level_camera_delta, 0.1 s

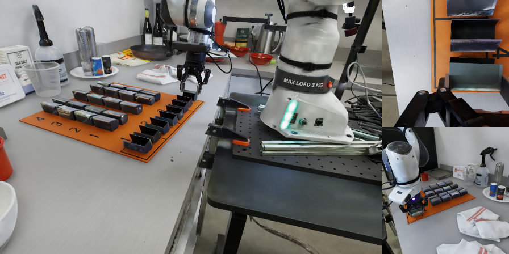R 13 309 822, -11 95 -29, -91 2 41, 64. Camera 350, 3 50 87, 100 -5 0

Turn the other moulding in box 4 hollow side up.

R494499501474498515489
